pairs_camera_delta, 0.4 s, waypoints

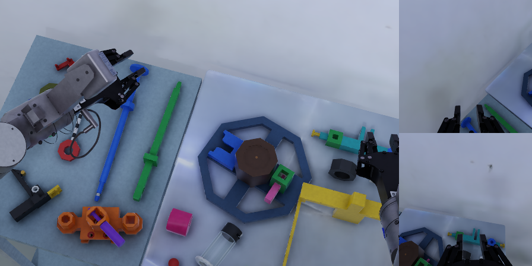R 262 13 910, 5 -58 81, 100 8 0, 27. L -105 -104 978, 64 -47 60, 57 82 4, 25. Camera 1031, 0 -41 -91

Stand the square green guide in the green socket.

R: position x=-53 y=+73 z=+13 rotation rx=-21.1 ry=-1.9 rz=-4.3 grip=-1 | L: position x=+1 y=+24 z=+5 rotation rx=+7.1 ry=-8.5 rz=+25.7 grip=-1
